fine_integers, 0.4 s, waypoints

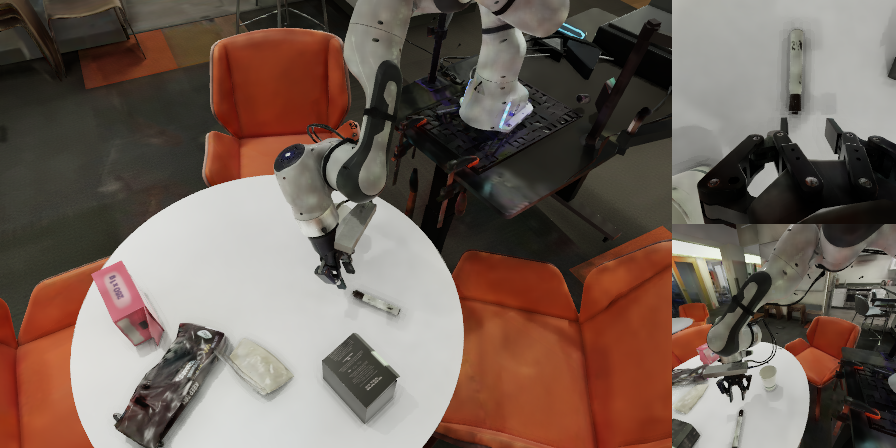R 626 185 72, -18 34 -92, 87 49 2, 44. Camera 1001 671 972, -38 -53 -76, -82 57 1
62635,18520,7205,-14015,-24191,-3003,4434

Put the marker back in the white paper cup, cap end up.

61646,19402,7042,-13703,-23796,-3024,4404
